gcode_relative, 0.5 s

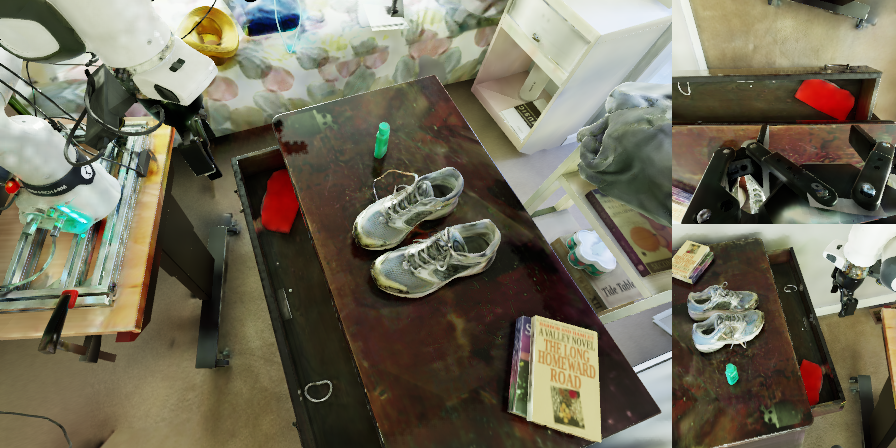R 374 -76 227, 14 -3 -99, -24 97 -7, 89. Camera 568 -474 731, 2 46 -89, 100 -4 -1

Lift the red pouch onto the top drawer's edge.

G91 G1 X17.6 Y8.5 Z-60.9 A0.9 B2.1 C-8.5 S48.4
